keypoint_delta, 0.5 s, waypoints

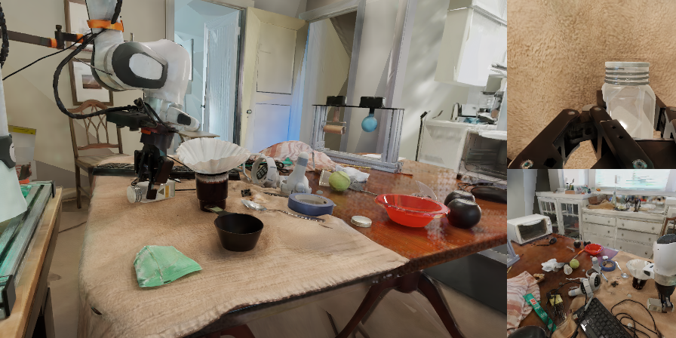R -240 222 669, -16 97 -17, -73 0 68, 43. Camera 243, 1 22 98, 100 -6 0

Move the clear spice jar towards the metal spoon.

R498500499471500527529500472
